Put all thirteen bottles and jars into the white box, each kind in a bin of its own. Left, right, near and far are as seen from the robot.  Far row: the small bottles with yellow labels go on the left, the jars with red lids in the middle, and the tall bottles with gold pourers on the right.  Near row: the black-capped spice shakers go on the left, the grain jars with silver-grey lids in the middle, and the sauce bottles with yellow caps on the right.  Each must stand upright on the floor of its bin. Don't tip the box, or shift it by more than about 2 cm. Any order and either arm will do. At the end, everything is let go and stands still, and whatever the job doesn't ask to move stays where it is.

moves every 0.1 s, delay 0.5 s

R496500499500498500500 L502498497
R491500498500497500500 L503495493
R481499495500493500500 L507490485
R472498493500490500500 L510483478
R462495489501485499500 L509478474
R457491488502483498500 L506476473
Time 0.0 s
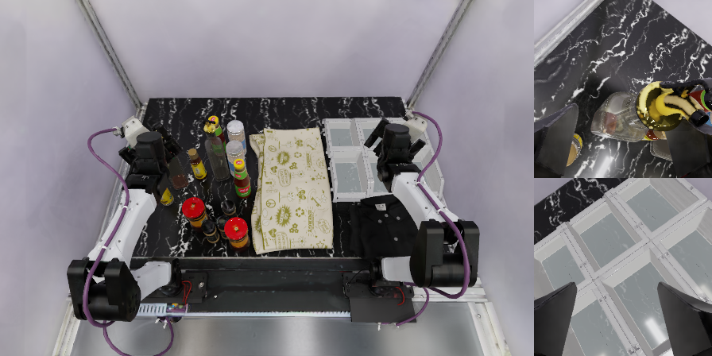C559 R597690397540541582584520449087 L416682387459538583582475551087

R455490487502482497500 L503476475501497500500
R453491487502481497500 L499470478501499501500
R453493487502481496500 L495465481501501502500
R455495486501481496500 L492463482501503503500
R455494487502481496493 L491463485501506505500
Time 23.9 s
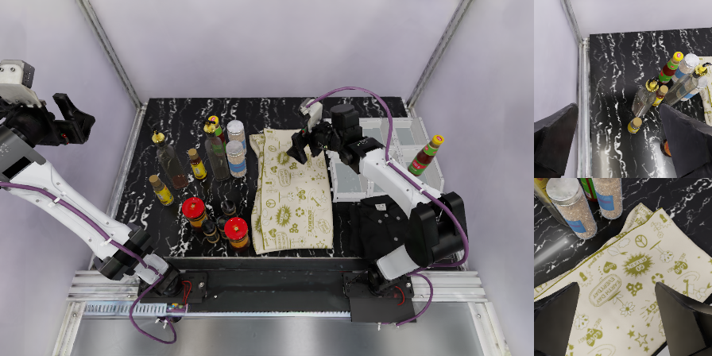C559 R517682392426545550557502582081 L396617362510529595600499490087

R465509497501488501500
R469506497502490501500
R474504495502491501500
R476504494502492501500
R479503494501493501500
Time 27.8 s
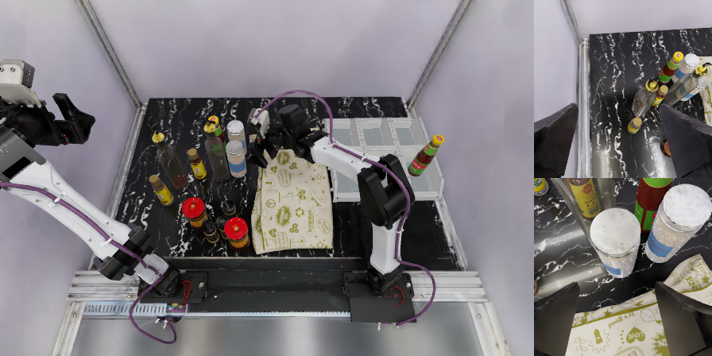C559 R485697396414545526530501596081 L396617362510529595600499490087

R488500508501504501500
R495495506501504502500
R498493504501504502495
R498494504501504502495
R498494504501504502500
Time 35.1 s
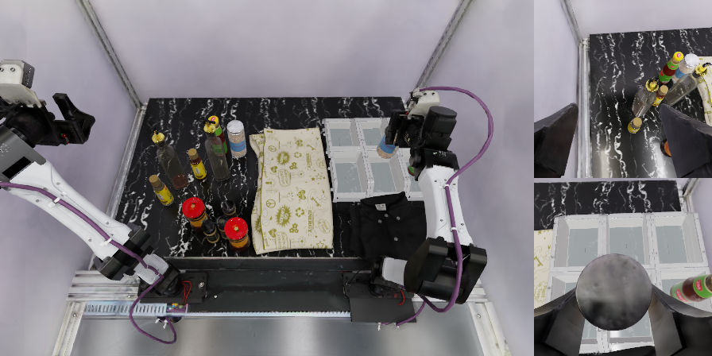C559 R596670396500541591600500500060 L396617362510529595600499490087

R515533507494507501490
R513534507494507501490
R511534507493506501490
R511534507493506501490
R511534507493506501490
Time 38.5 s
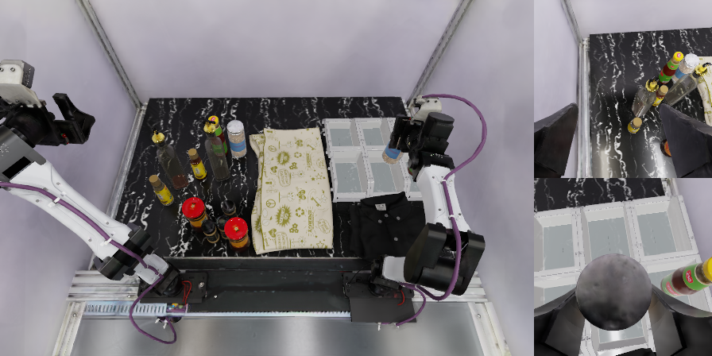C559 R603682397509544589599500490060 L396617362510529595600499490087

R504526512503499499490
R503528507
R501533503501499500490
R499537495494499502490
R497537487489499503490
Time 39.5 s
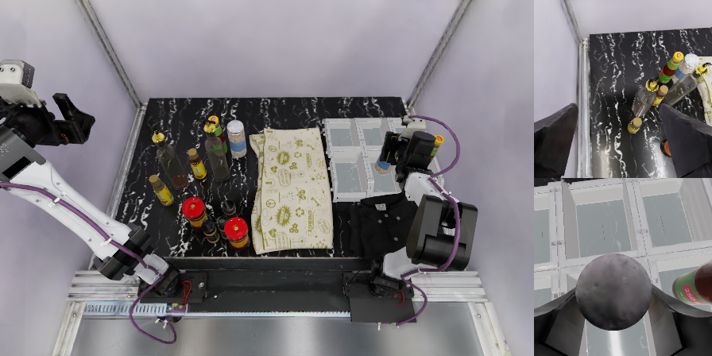C559 R605704401509546588599500490060 L396617362510529595600499490087

R499519492493500502500
R499519492493500502500
R499508490495500501500
R499496489497500500500
R498482482500501500500
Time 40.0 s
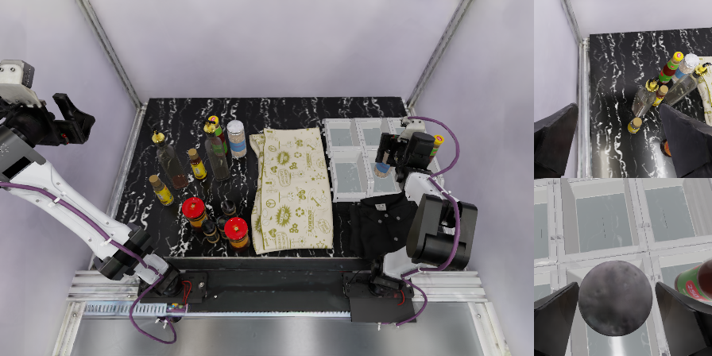C559 R604704401509547588599501490082 L396617362510529595600499490087

R497468477504501499500
R492465470505501499500
R487474464504501499500
R475492464499498500500
R465504467497496501500
R457508477496494502500
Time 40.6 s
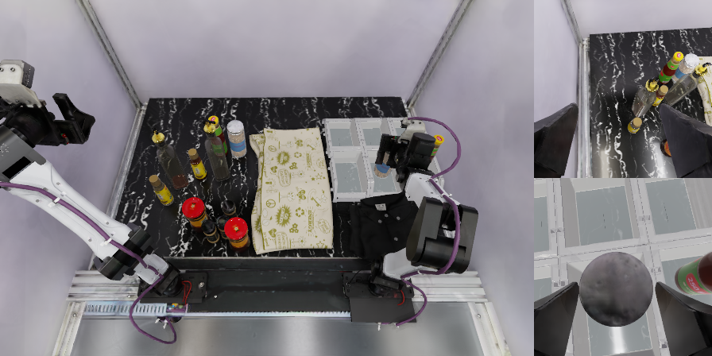C559 R604700398509547588599501490082 L396617362510529595600499490087

R453509483497493502500
R455508487498494502500
R457508490498494501500
R458507492499494501500
R459506494500494501500
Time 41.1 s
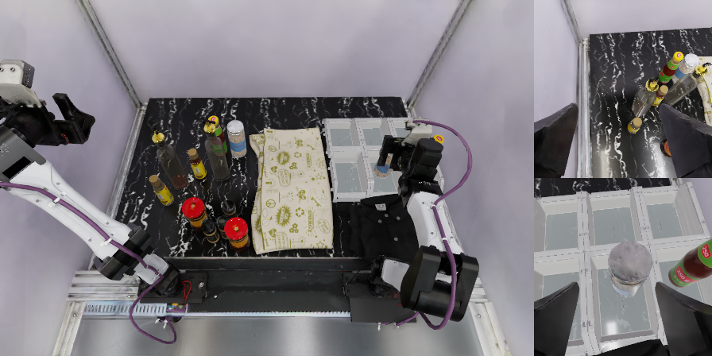C559 R595688387505537593600499495082 L396617362510529595600499490087

R458506495500495501500
R458504497502495501500
R459499499503495501500
R460498501504495502500
R460499503504495502500
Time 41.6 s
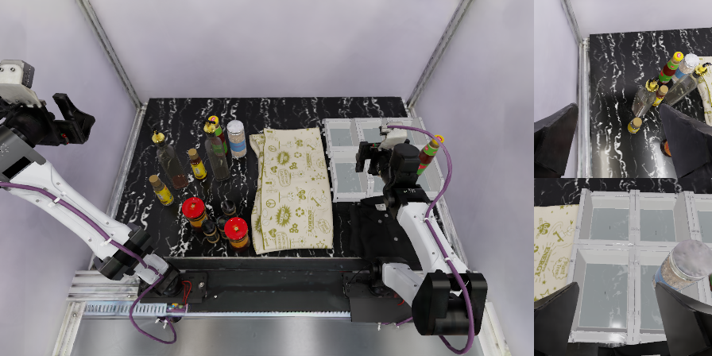C559 R575686385490535593599500511082 L396617362510529595600499490087

R458499504504494502500
R457497504505494502500
R456494505506494502500
R456491505507494503500
R455489507507494503500
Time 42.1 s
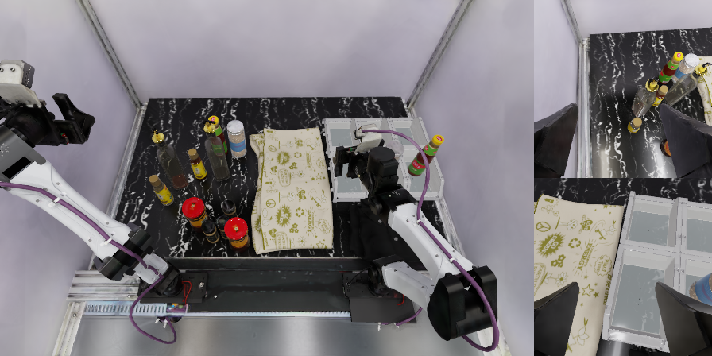C559 R557686383477532592597500524082 L396617362510529595600499490087

R455485507507494504500
R454481508508494505500
R452477509509493506500
R451476509509493506500
R451478508508493506500
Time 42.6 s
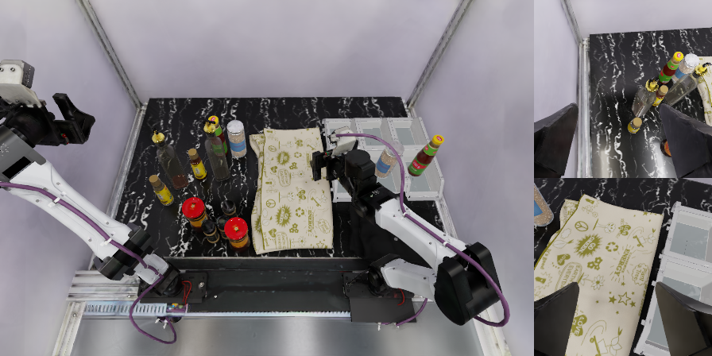C559 R539688382464530588592499538082 L396617362510529595600499490087

R450478507508492506500
R450479506508492506500
R450480506507492506500
R448480505507491506500
R447480504507490506500
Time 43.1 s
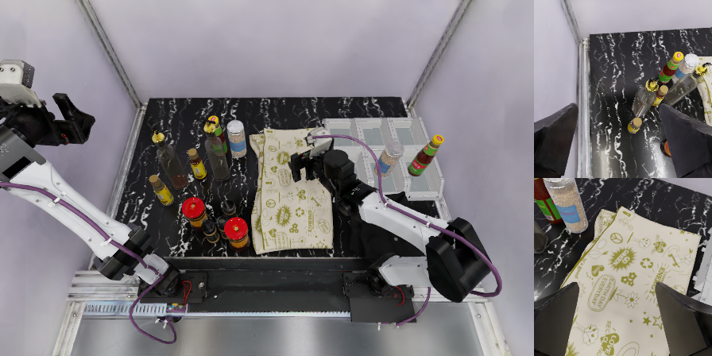C559 R521686383452525584586499550082 L396617362510529595600499490087

R446481504507490506500
R445482503506489506500
R445483502506488505500
R446484501506488505500
R460485500505491504500
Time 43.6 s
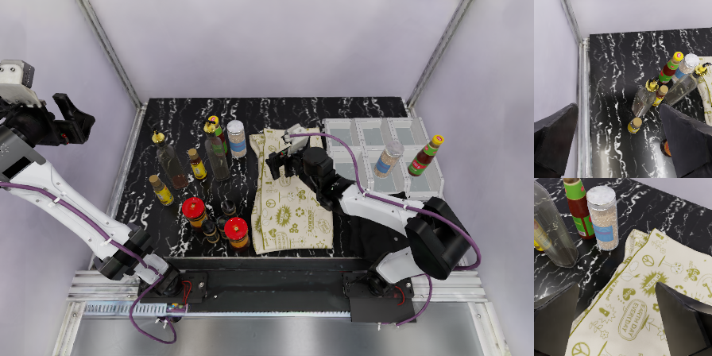C559 R504684385442519579580500559082 L396617362510529595600499490087

R463487499505492504500
R466488499504493503500
R466488500504493503500
R467491499504493502500
R472493498503494502500
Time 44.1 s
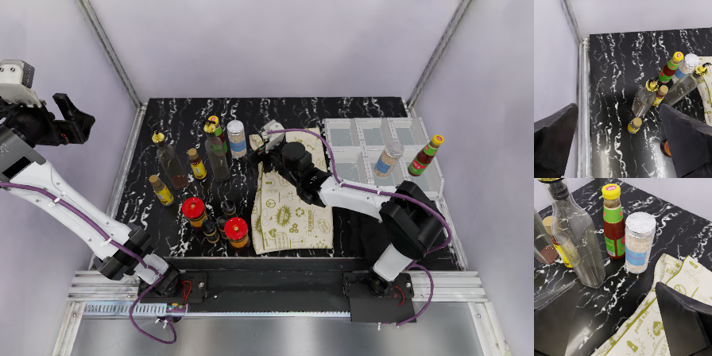C559 R486682386431514571572501569082 L396617362510529595600499490087

R476493499503495502500
R479493499503496502500
R481493499503496502500
R481493498503497502500
R481493498502497502500
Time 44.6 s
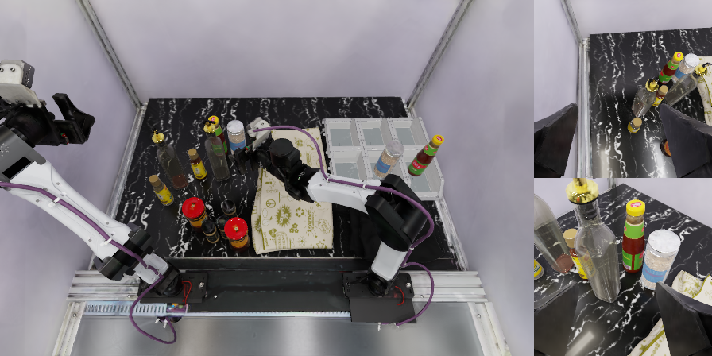C559 R477680387426512567567501574082 L396617362510529595600499490087

R483493498502497501500
R485493498502497501500
R486495498502497501500
R488498498
R489500498
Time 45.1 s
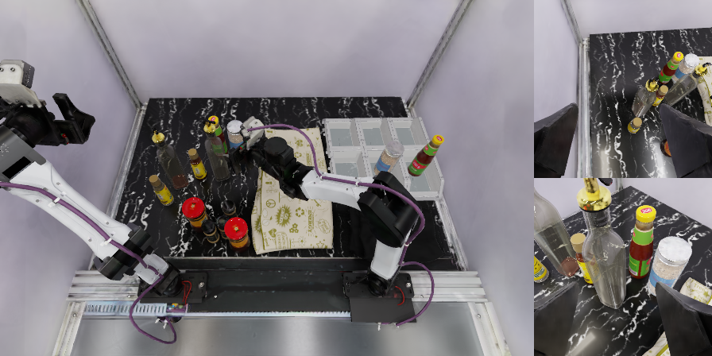C559 R473680387424511565565501576082 L396617362510529595600499490087

R490499498
R491496498
R491496498
R491496498
R492497498
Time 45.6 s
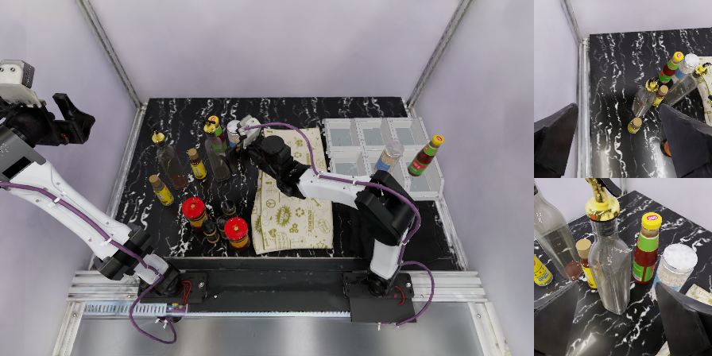C559 R471680387423510563564501577082 L396617362510529595600499490087

R495498498
R498498499
R500498501
R500498501
R500498501
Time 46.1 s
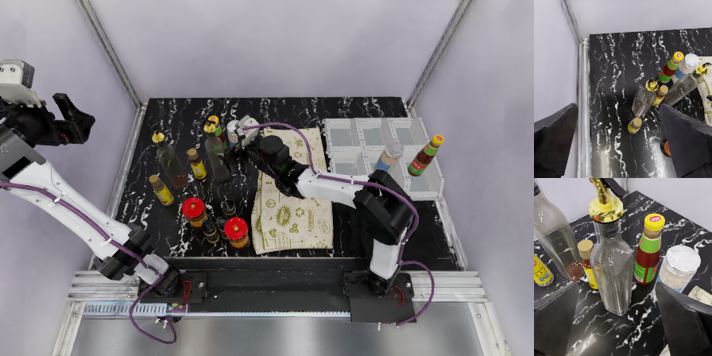C559 R469679387422510562563501578082 L396617362510529595600499490087

hold
hold
hold
hold
hold
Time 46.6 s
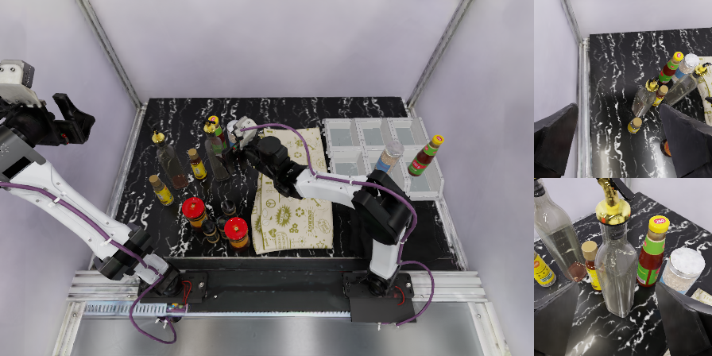C559 R469679387422509562562500578082 L396617362510529595600499490087

R494502505501501501500
R488503509502501503500
R480512515501501502500
R475521519
R474525521
R474527522499501499500
R475527521
R484516515
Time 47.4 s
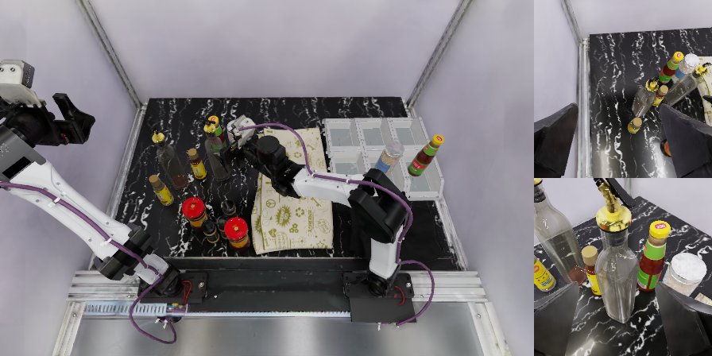C559 R465680389422507562562500578082 L396617362510529595600499490087

R489512511
R492509508499501499500
R494501506
R497499504500501500500
R501502500
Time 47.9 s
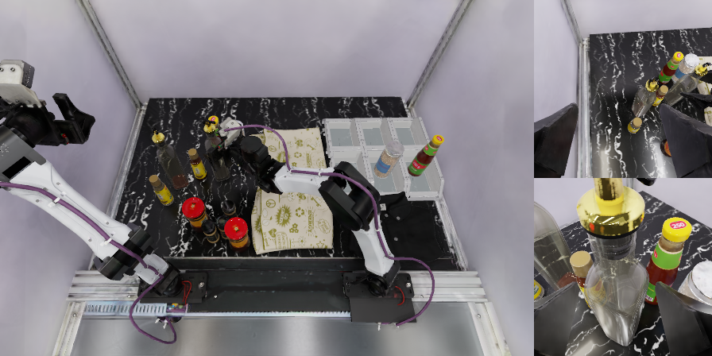C559 R455692397422509562562501579082 L396617362510529595600499490087

R502503500
R502503500
R502503500
R502503500
R502503500499501499494
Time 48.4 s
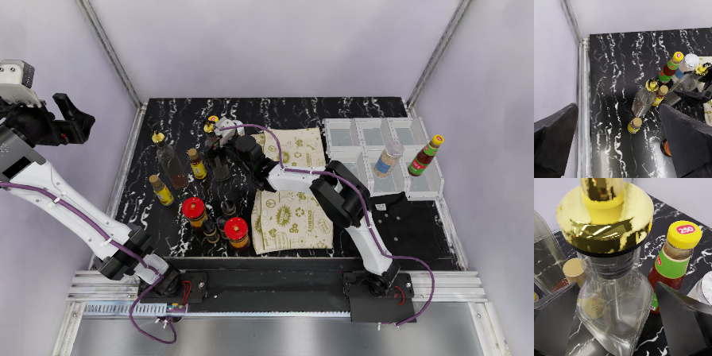C559 R452693399422508562562501579082 L396617362510529595600499490087

R502503500499501499494
R502503500
R502503500
R501503499
R501502499
R501501499500500500460
R500501499500500500460
R501501499500500500460
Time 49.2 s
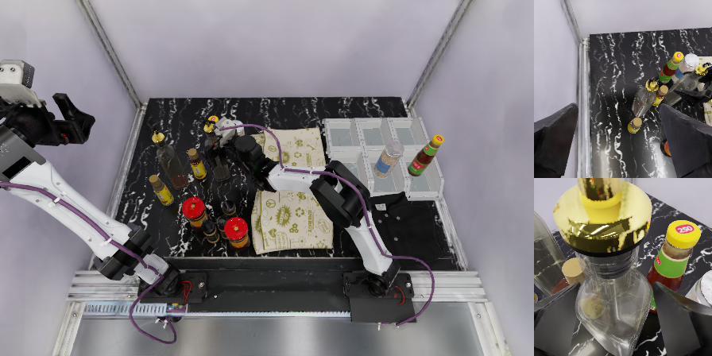C559 R452693399422508562562500578076 L396617362510529595600499490087

R501501499500500500460
R501501499500500500460
R501501499500500500460
R499478500504500505490
R497456502508500510490
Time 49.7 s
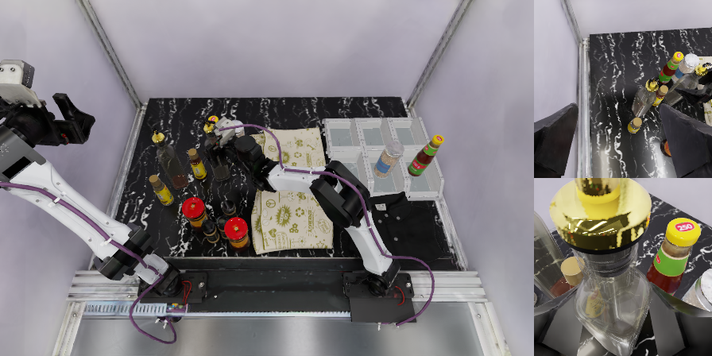C559 R453693399422509562563500578062 L396617362510529595600499490087

R500440500506500508490
R502425498505500506490
R502426498505500506490
R502427498506500507490
R500428500508500510490
R498426501510500512490
R497426502510500513490
R498426502511500514490
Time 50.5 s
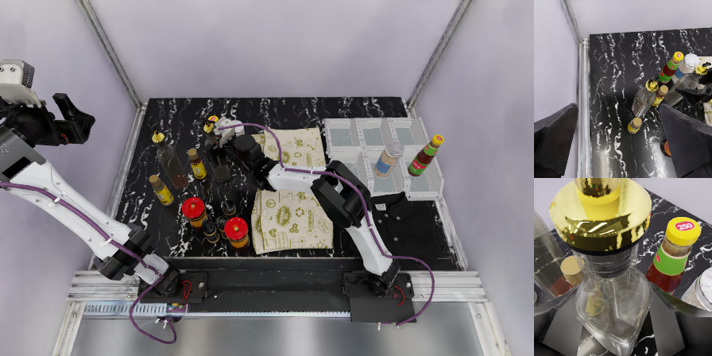C559 R453693399423514562563500578062 L396617362510529595600499490087

R498428502511500514490
R498435501510500513490
R498450501508500511490
R498472501506500507490
R498497502502500503490
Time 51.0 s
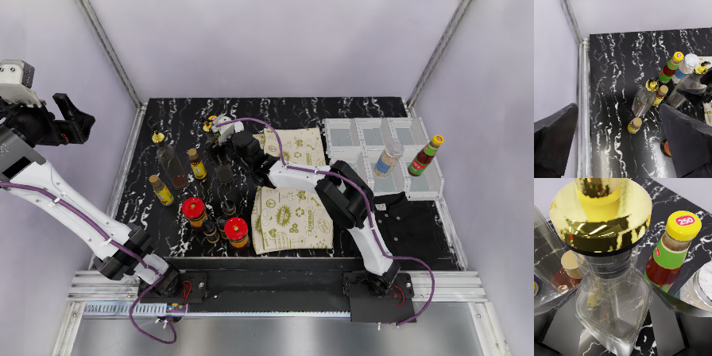C559 R454692398423518562563500578062 L396617362510529595600499490087

R498516502
R499522501497500496490
R499522502497500496490
R499522501497500496490
R499521501497500496490
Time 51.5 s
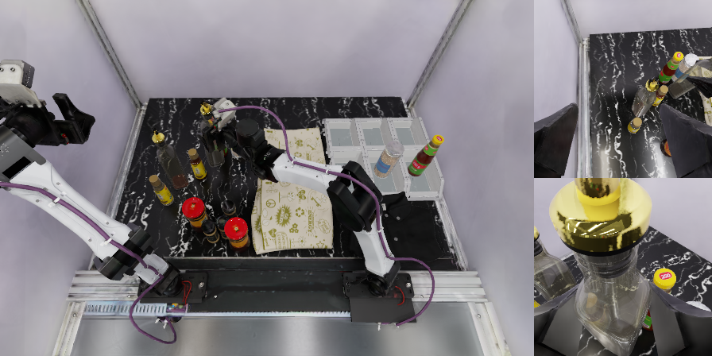C559 R453669399422499563563500578062 L396617362510529595600499490087

R499521501497500496490
R499520501497500497490
R499519501498500497490
R500514500498500497490
R501508500
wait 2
R500498499
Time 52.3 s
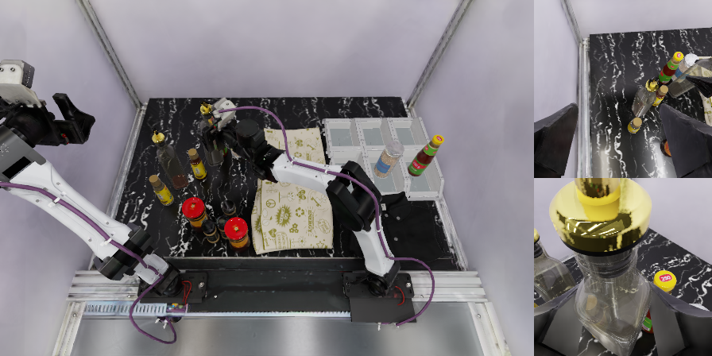C559 R453672399422501563563500578062 L396617362510529595600499490087

R500498500
R507497501500501500490
R514495502500502500490
R528493505499505499490
R538486507499507499490
R549471511500510500490
R557455515501512502490
R560448517503513503490
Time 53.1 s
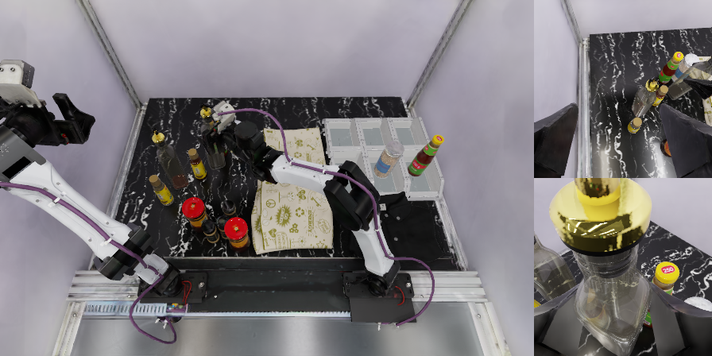C559 R453677399422504563563500578062 L396617362510529595600499490087

R559451516503512504490
R558462513503512503490
R555474512502511502490
R555481511501511501490
R555481512501511501490
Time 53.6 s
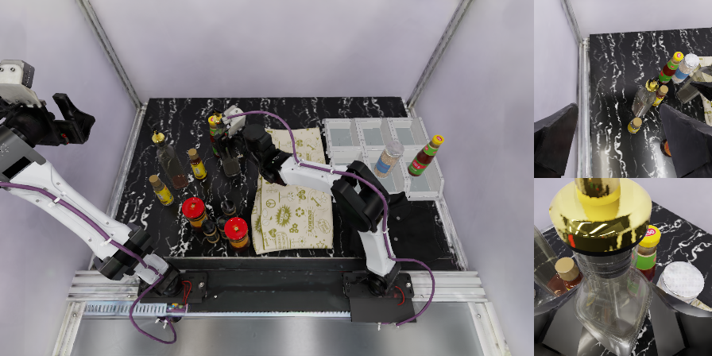C559 R466680401428513568569500572062 L396617362510529595600499490087

R555477512501511502490
R556473511502511503490
R555471511503511503490
R555472510503511503490
R554475510503511503490
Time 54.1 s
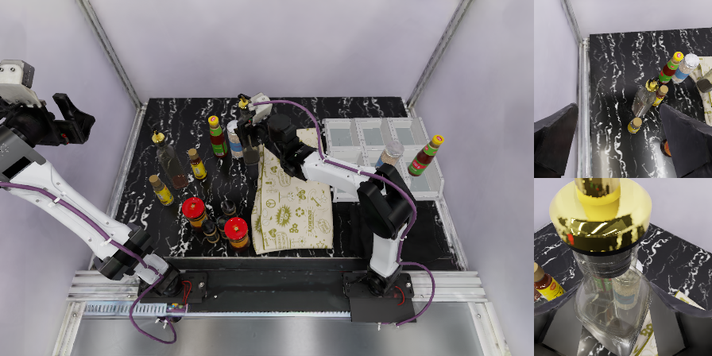C559 R485675405438513577578499563062 L396617362510529595600499490087

R554479510502511502490
R554481510502510502490
R554481510502510502490
R554481509502510502490
R552481508502510502490
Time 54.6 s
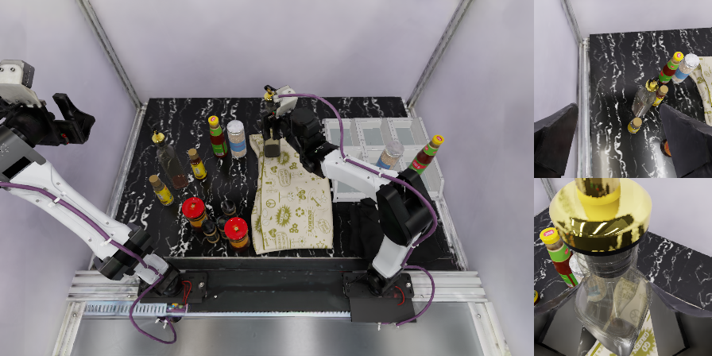C559 R503670410448512584585499553062 L396617362510529595600499490087

R551481507502509502490
R550481507502509502490
R550483507502508501490
R550484507501508501490
R549485507501508501490
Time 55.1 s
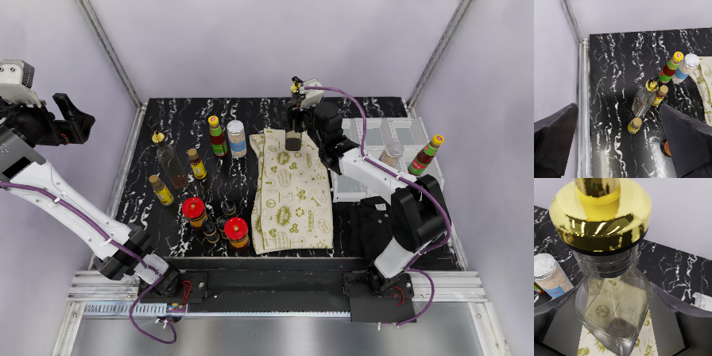C559 R523668416460512591592499540062 L396617362510529595600499490087

R547486506501507501490
R547485507502507501490
R547484507503507501490
R546482507503507501490
R546481507504507501490
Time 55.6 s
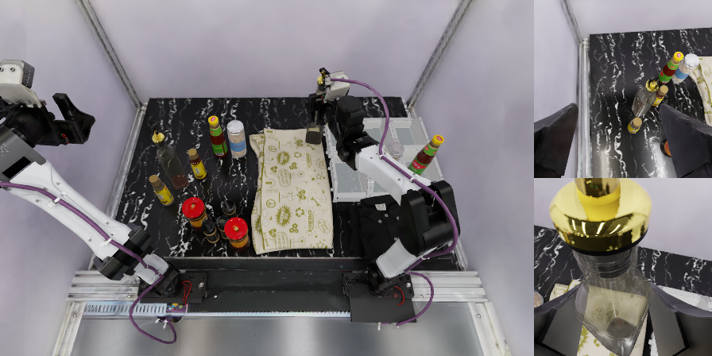C559 R542665421473512596596500527062 L396617362510529595600499490087

R546481508504507501490
R545480510504506501490
R546480511504507501490
R545479513504507500490
R544479516504507500490
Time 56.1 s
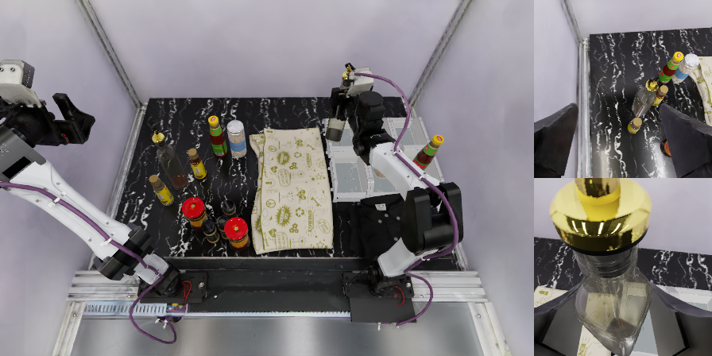C559 R560666425486513598599500514062 L396617362510529595600499490087

R544481518504506500490
R546484519503506500490
R547487518503507500490
R547486518503507500490
R546485518503507499490
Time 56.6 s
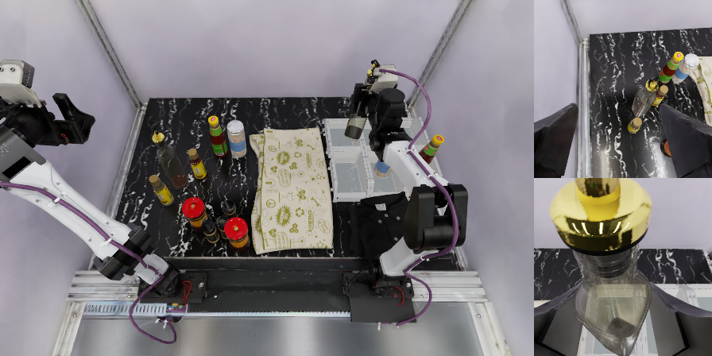C559 R578665428498512599600500502062 L396617362510529595600499490087

R545484518504507499490
R547485518504507499490
R548487517504507499490
R548488517503507499490
R548490517504507499490
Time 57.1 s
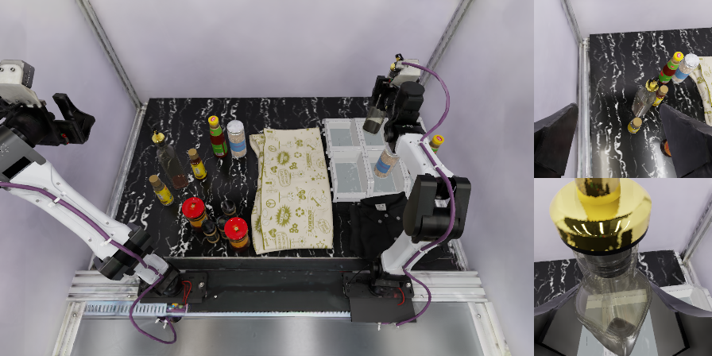C559 R596665433510513599600501490062 L396617362510529595600499490087

R546490517504507499490
R541492515504506499490
R534490513504505498490
R529488511505504498490
R525484510506504498490
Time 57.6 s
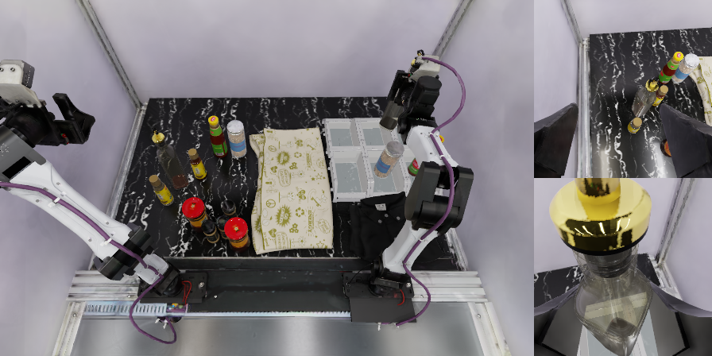C559 R613667439521513597598501479062 L396617362510529595600499490087

R523482509506503498490
R521480508507503498490
R520479507507503497490
R519479507507503497490
R519478507507503497490
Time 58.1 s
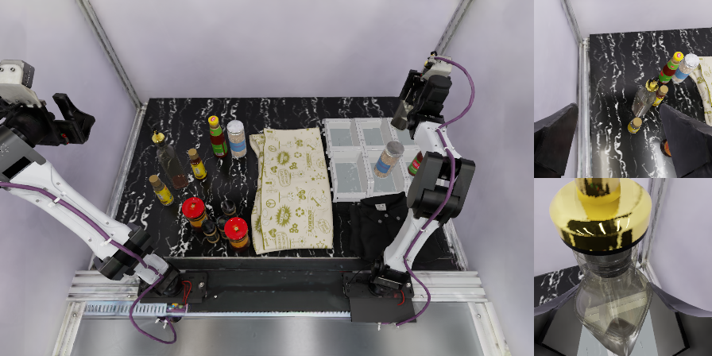C559 R624672442527516595596501473062 L396617362510529595600499490087

R518477507507503497490
R519478506507503497490
R519478506507503497490
R517478505507503497490
R515478505507503497490
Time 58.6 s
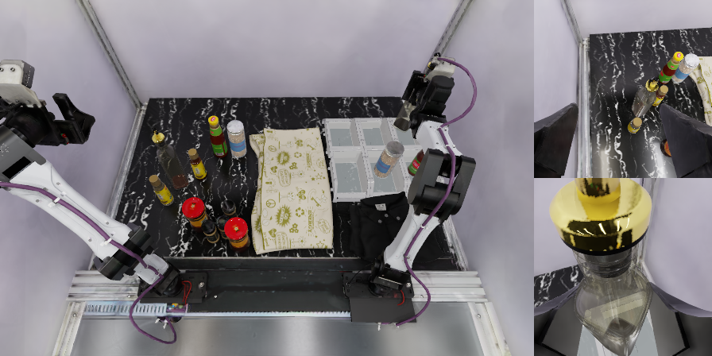C559 R627674443529516594596501471062 L396617362510529595600499490087

R513476504507502497490
R512475504507502497490
R511475504507502497490
R511475504507502497490
R510477504506502498490
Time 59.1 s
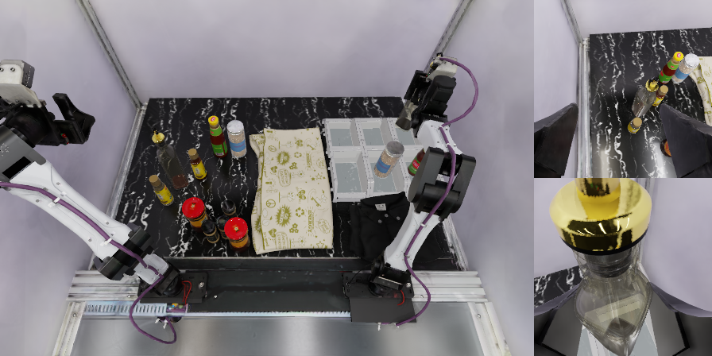C559 R630675444530516594595501469062 L396617362510529595600499490087

R508483502505501498490
R504492501
hold
R498506500
R497507500
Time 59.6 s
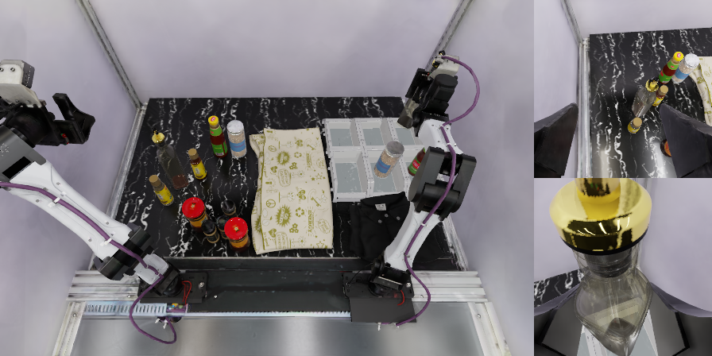C559 R632671445531512594595501468062 L396617362510529595600499490087

R497506500
R497505500
R497505500
R498505500
R498505500
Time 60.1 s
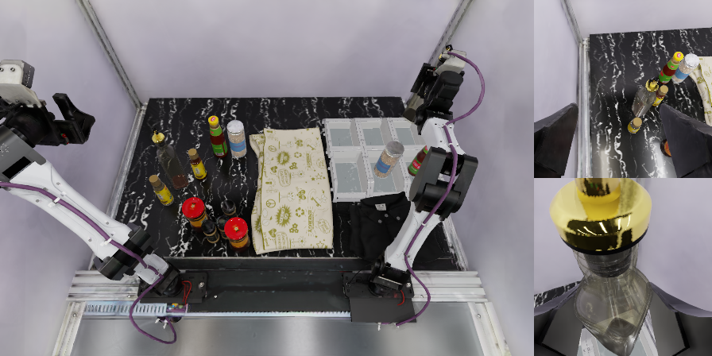C559 R633667445533508594594500467062 L396617362510529595600499490087

R498505500
R498505500
R498505500
R498505500
R498505500
R499504500
R499503499
R499503499
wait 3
R502504500
R503506501
